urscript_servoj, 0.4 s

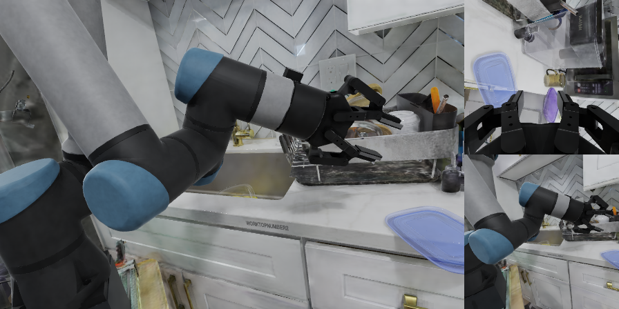R joints -227 -76 141 -214 -68 -93, 518 -225 191, 81 -33 -48, 38 -33 87, 44. Camera 190 -485 320, 32 90 -30, 90 -39 -18
servoj([-3.9648, -1.3185, 2.4599, -3.7429, -1.1858, -1.6228])
rq_move(122)

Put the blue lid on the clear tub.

servoj([-4.0816, -0.8531, 2.4551, -4.4290, -1.0896, -1.6691])
